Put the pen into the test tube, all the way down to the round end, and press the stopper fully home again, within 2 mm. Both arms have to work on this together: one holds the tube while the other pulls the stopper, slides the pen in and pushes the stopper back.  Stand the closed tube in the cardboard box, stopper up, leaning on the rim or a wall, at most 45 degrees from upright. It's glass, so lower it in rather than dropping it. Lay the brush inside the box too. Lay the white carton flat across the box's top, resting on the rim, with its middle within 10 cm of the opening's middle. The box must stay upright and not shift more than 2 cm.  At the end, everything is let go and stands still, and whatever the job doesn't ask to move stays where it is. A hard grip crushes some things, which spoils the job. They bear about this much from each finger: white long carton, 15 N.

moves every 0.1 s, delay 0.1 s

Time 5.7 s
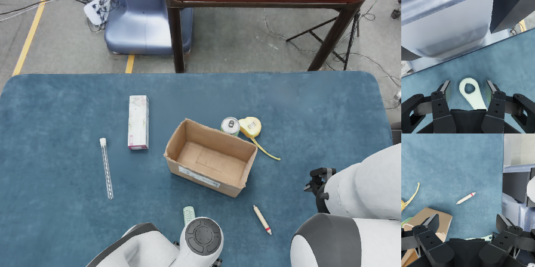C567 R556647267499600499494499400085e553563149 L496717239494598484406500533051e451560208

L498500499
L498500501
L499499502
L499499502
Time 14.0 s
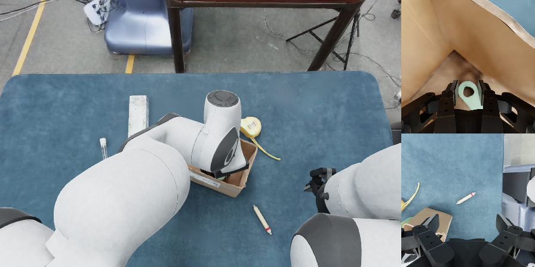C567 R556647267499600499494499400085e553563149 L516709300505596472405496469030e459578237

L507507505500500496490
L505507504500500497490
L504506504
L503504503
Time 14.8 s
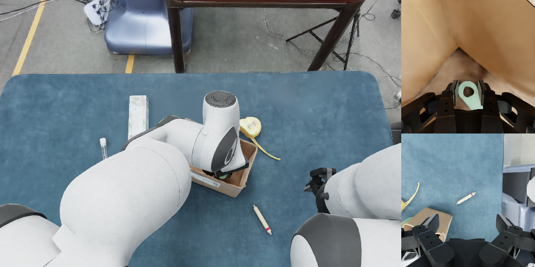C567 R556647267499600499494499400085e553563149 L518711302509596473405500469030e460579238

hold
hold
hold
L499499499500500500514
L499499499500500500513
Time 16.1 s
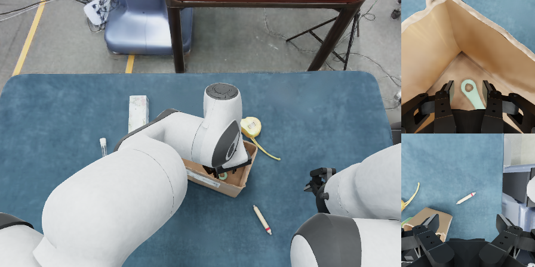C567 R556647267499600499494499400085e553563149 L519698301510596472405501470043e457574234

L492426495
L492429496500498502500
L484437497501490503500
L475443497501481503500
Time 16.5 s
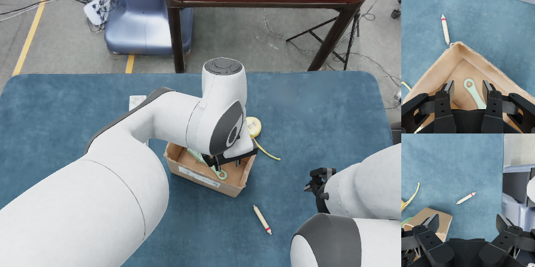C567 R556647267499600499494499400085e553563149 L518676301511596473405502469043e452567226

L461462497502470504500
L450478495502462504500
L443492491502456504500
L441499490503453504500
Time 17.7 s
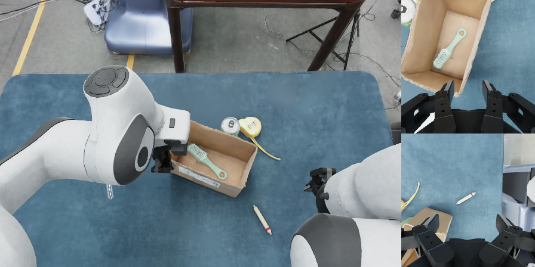C567 R556647267499600499494499400085e553563149 L478667302519598498503497400043e434555200

L444504491501454507500
L445506491501454507500
L447510492500454506500
L448513492500454506500
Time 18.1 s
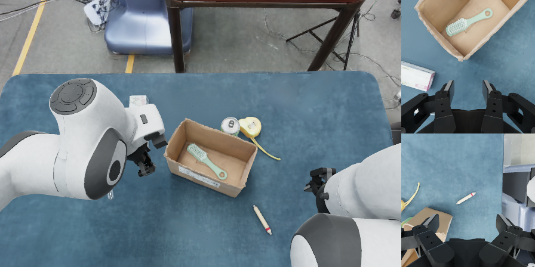C567 R556647267499600499494499400085e553563149 L462669301513599504549497413043e431555195

L450516492499454506500
L452519492499454506500
L454522493499454506500
L455525493498454506500
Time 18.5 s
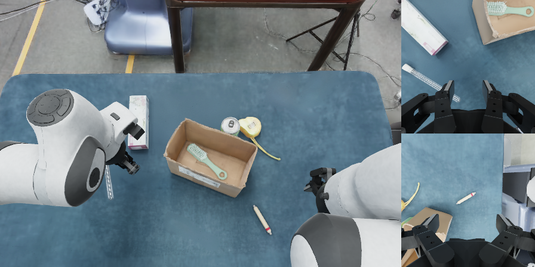C567 R556647267499600499494499400085e553563149 L448674300508600505584496445043e430554195

L456529495497455505500
L457532496497455505500
L458534498497456504500
L460535499496456504500
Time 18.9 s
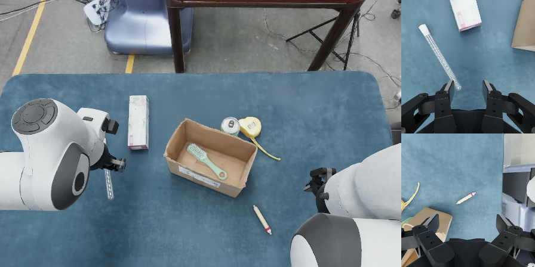C567 R556647267499600499494499400085e553563149 L435681299503600503599497489043e430555198

L466530499497463503500
L472525499498470503500
L482516500499482503500
L490508501500490503500
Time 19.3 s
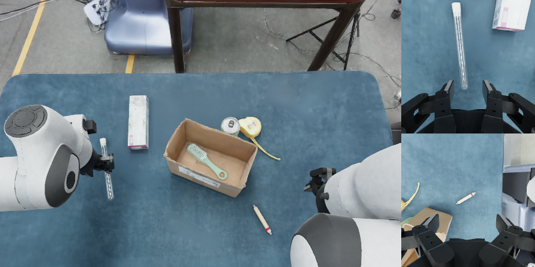C567 R556647267499600499494499400085e553563149 L427689298503600499597497522043e429556203

L494503501501495503500
L496501502501497503500
L496501502501498503500
L496501502501499503500
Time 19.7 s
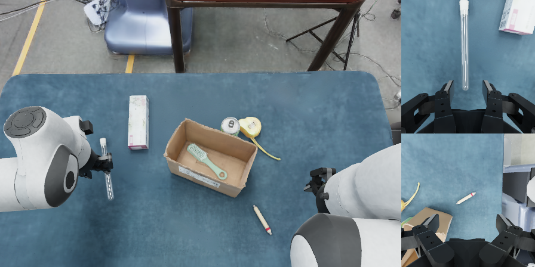C567 R556647267499600499494499400085e553563149 L427689298502600499597498526043e429556204

L497501502
L498501501
L499502500
hold
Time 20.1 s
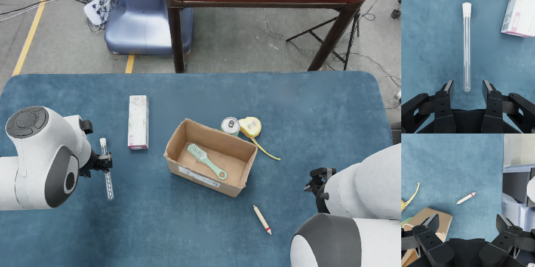C567 R556647267499600499494499400085e553563149 L426689298500600500596500526043e429556205

hold
hold
hold
hold
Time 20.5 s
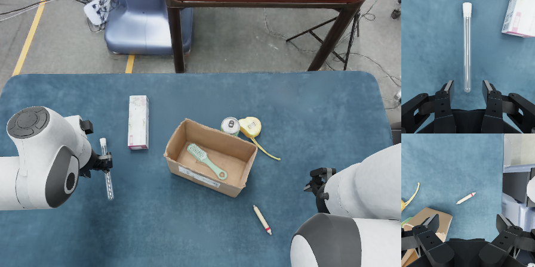C567 R556647267499600499494499400085e553563149 L426690298500600500596500526043e429556205

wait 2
L498512504
L497524509
L495538514
L494549518
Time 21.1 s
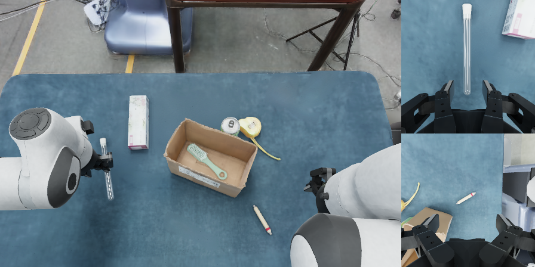C567 R556647267499600499494499400085e553563149 L425694300500600501596500527043e429557210

L494552520
L494551522
L495543518
L496535514
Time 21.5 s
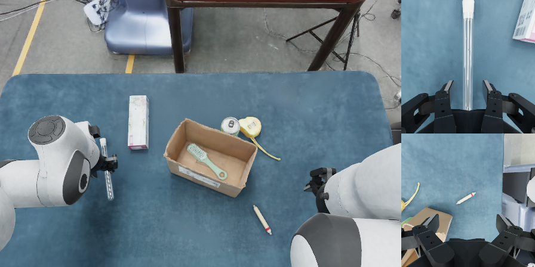C567 R556647267499600499494499400085e553563149 L424709303500600500596500527043e428562223

L497523510
L498514508
L498507507
L498504506
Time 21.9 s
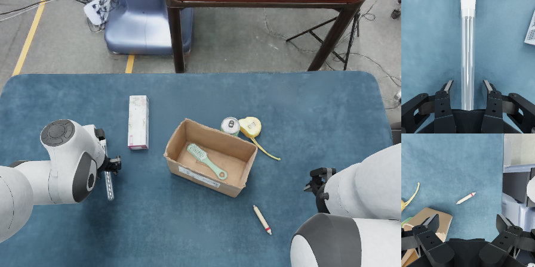C567 R556647267499600499494499400085e553563149 L424716304499600500596501527043e428566230

L498501506
L498500505
L498500505
L498500505
L498500505
L498500505
L498500505
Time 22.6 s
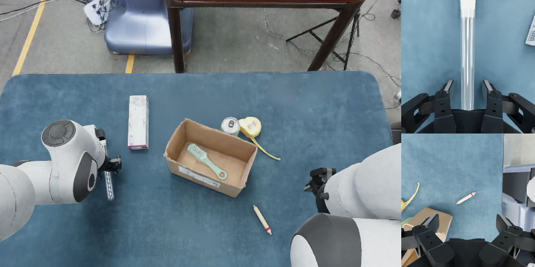C567 R556647267499600499494499400085e553563149 L424716305499600500596501527043e428567231

L499500503
hold
hold
hold
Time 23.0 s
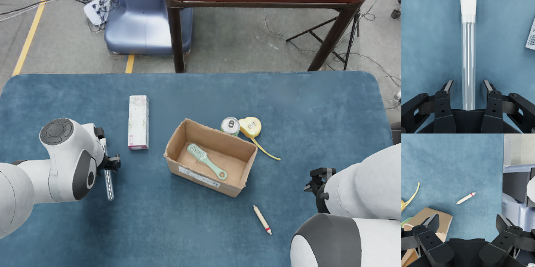C567 R556647267499600499494499400085e553563149 L423716306500600500597500526043e428567231

hold
hold
hold
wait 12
R496500501500492500460 L500499500500499500460
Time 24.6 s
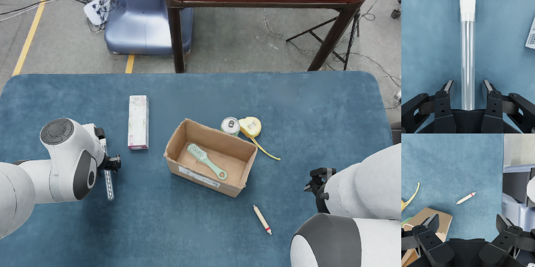C567 R556647267499600499494499400085e553563149 L423717305500600500597500526043e428567232

R492499501500484500460 L500498500500499500460
R486499503500472501460 L500499500500499500460
R482498504500463501475 L500499500500500500474
R480497505500457501492 L500499500500500500481
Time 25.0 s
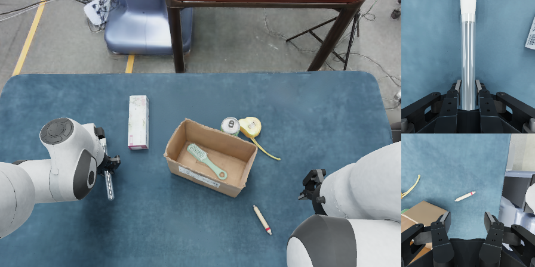C567 R553647267498600499516500401043e555563149 L423716306500600500596500526019e428567231

R480497506499454501500 L500499500500500500481
R480497507499453500500 L501484499501502500481
R480497507498453500500 L503469499502504500490
R480498507498453500500 L511453496506516501490
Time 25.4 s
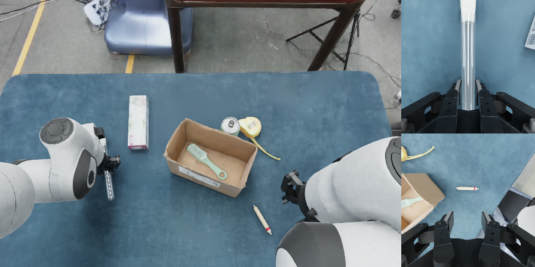C567 R546646267497600500560502420043e561562150 L424715306500600500597500526019e428565229

R481498507497453499500 L518442492511528501490
R481498507497452499500 L524439485514537501490
R481498507497452499500 L526441478516541500490
R481498507497452499500 L527444475517543498490
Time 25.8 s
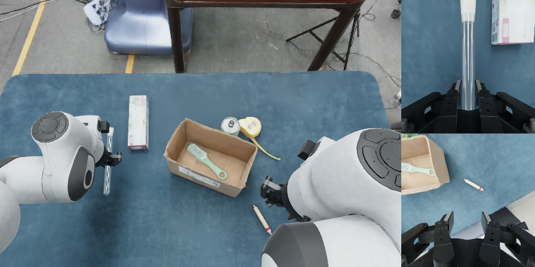C567 R539645268497600498590502457043e566561154 L431698307503599510600498494019e429559215

R481498507497453498500 L526446476518543497490
R482498507497453498500 L526450477518543496490
R481497507497453498500 L527452479518543495490
R482497508497452498500 L529458478516543493490
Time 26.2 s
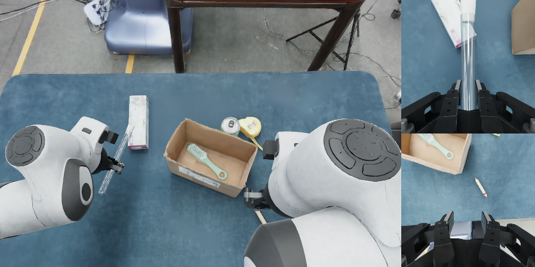C567 R533645269499600496600502504043e569560159 L441682303516596523587497450019e430555197

R482497508497452497500 L531463477514543491490
R482498508497452497500 L537473475512542489490
R481498508497453497500 L541481475511542488490
R481498508497453497500 L546494473509542487490
